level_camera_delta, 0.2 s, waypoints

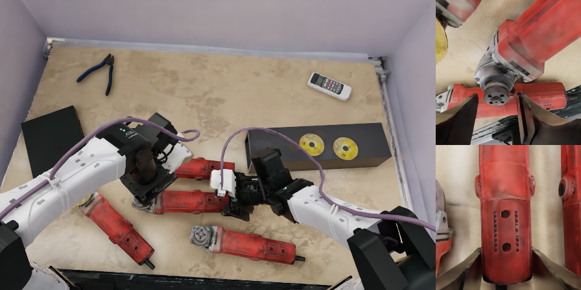R 32 791 193, -80 60 2, 2 1 100, 50. L -172 730 198, 0 100 1, 70 0 -72, 47. Camera 822, 2 91 41, 100 -2 0

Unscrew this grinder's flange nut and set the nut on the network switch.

R500500500500500500459 L499501499499500500454
